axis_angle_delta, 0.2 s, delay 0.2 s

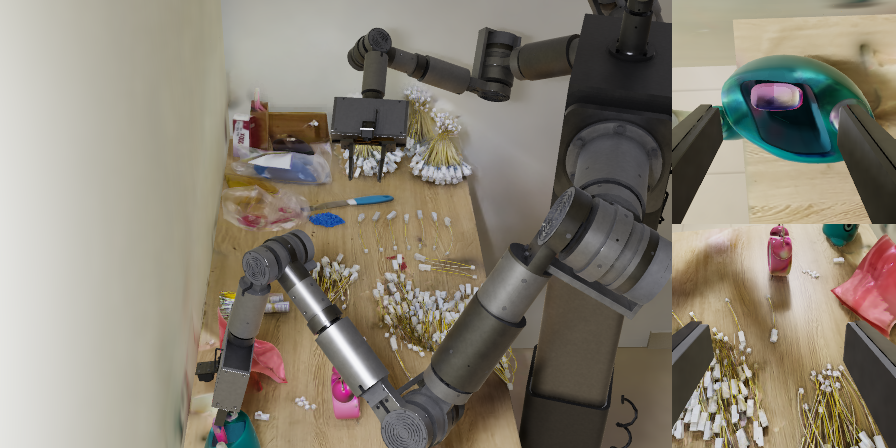R 455 -111 293, -13 81 -58, 99 16 -1, 50. L 542 458 176, 24 6 -97, 26 -97 0, 44. Camera 37 1524 1361, 23 -78 -58, -96 -28 0

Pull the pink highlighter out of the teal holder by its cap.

right position: 0.0 0.0 0.0; gripper: 5.0
left position: 0.5 0.3 -2.2; rotation: 0.46 0.05 -0.88 1.1; gripper: 4.4
